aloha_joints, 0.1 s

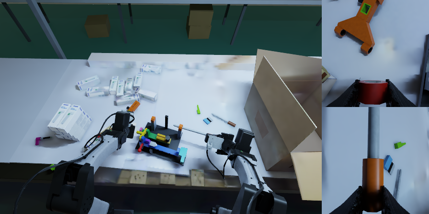R joints -19 79 39 -6 -32 -92, 360 -260 117, 73 30 -61, 68 -20 71, 20. L joints -9 89 53 -14 -13 3, 405 204 113, 66 11 -74, -5 -98 -19, 27. Camera -53 -8 872, 62 3 -78, 4 -100 -1
[-0.155, 1.549, 0.928, -0.237, -0.221, 0.052, 0.29, -0.329, 1.384, 0.688, -0.100, -0.556, -1.604, 0.21]

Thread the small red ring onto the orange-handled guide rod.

[-0.206, 1.527, 0.997, -0.221, -0.179, 0.247, 0.00, -0.329, 1.384, 0.688, -0.100, -0.556, -1.604, 0.00]
